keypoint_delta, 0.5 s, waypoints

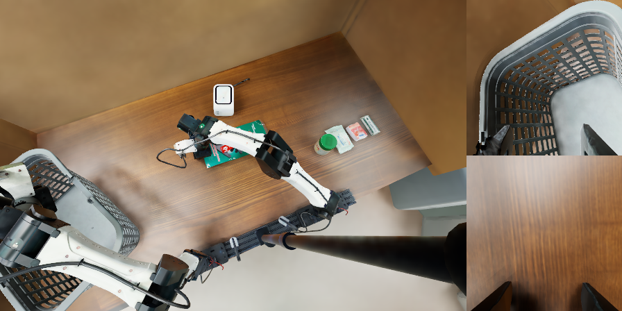R -153 918 322, -30 95 -6, -32 -5 95, 52. L -513 555 74, -72 61 33, 68 53 50, 45. Camera 936, 0 95 32, 100 0 0

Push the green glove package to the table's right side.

R509494501501500506506501498 L500500500503502502497497498
